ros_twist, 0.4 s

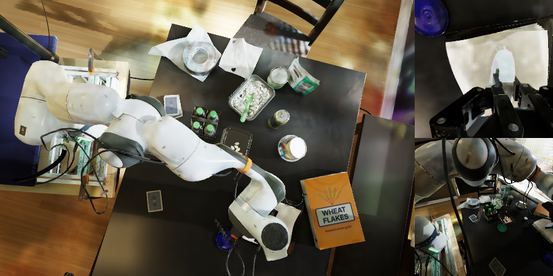R 740 -343 157, 13 -8 -99, 43 90 -1, 18. Camera 511 -173 1207, -1 13 -99, 100 8 0

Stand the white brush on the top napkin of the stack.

twist: {linear: {x: -0.002, y: -0.001, z: 0.000}, angular: {x: 0.00, y: 0.00, z: 0.00}}
gripper: {position: 0.000}
